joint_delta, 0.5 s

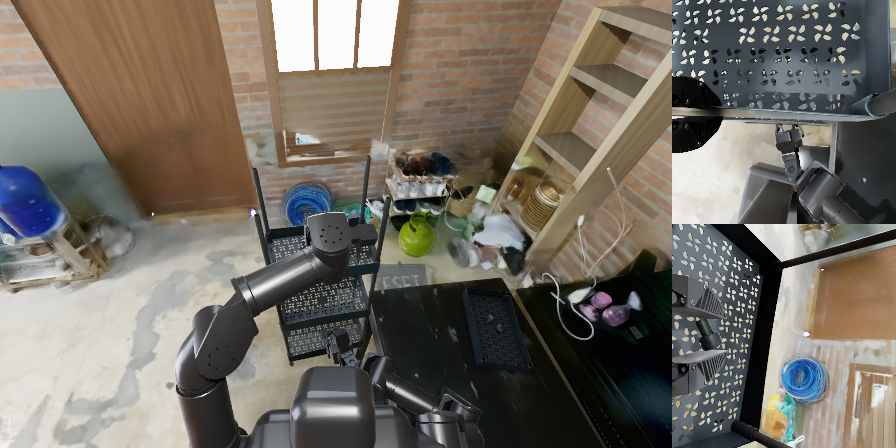R joints -20 -34 58 -113 -49 24 -38, 460 -3 722, 81 36 -47, 41 -91 0, 32. L joints -155 3 -115 -79 59 70 -89, 409 9 1201, 7 1 -100, -98 -17 -7, 4. Camera -91 13 1943, 69 -4 -73, -3 -100 2

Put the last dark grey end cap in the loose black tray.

R545465445439456528494468 L500500500500500500500496
